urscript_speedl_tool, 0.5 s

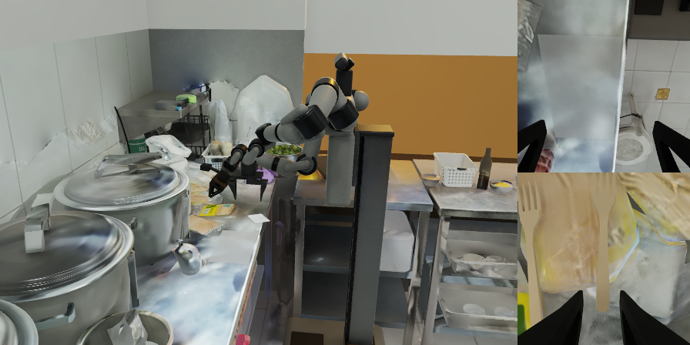R -207 800 1915, -53 84 13, 25 0 97, 30. L -38 665 1560, -2 100 -2, 99 1 -12, 89. Camera 833, 0 34 94, 100 0 0

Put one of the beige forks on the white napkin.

speedl(in_tool([-0.004, 0.000, 0.006, 0.01, -0.02, -0.01]), a=5) # right
rq_move(200) # right
speedl(in_tool([0.000, 0.000, 0.000, 0.00, 0.00, 0.00]), a=5) # left
rq_move(2) # left
